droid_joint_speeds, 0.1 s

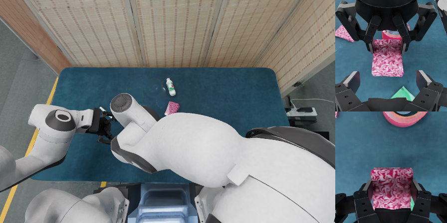R joints 39 3 8 -143 -1 146 93, 320 93 129, 0 0 -100, -100 1 0, 54. L joints -24 -19 38 -164 -44 128 90, 319 177 164, -1 -72 -69, -100 1 1, 80. Camera 104 -49 903, 37 0 -93, -4 -100 -2

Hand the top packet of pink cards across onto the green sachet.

[0.00, 0.00, 0.00, 0.00, 0.00, 0.00, 0.00, 0.53, -0.18, 0.13, -0.01, 0.00, -0.27, 0.08, 0.18, 0.06]
